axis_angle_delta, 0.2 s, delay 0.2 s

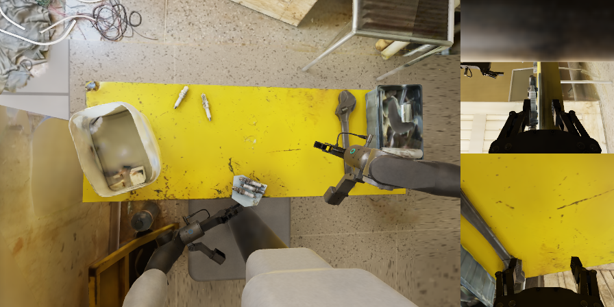R 307 -194 134, 17 -4 -98, 26 97 0, 72. L 105 64 2, 44 -90 0, 0 0 -100, 29. Camera 309 209 905, -2 -13 -99, -1 -99 13

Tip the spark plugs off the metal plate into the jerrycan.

right gripper: 7.2
left position: 1.1 -2.5 0.2; rotation: -0.98 -0.13 -0.17 0.3; gripper: 1.6
